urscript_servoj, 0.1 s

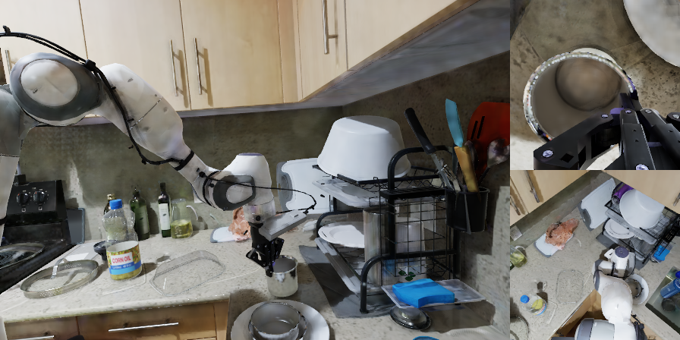R joints -10 19 -2 -119 1 144 -99, 605 -116 74, 11 -1 -99, -99 7 -11, 3. Camera 88 -642 457, 68 73 -12, 72 -69 -8
servoj([-0.1687, 0.3279, -0.0265, -2.0770, 0.0206, 2.5218, -1.7200])
rq_move(246)

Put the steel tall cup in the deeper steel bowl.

servoj([-0.1783, 0.2631, -0.0310, -2.0989, 0.0182, 2.4717, -1.7355])
rq_move(254)
